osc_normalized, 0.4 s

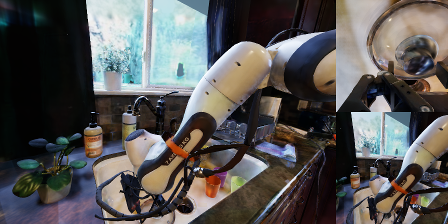R 513 349 -170, -4 -31 -95, 100 -5 -3, 64. Camera 122 604 324, 81 -54 -20, -54 -84 7

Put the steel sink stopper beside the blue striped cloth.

[0.002, 0.001, 0.000, -0.005, -0.001, -0.007, 0.68]
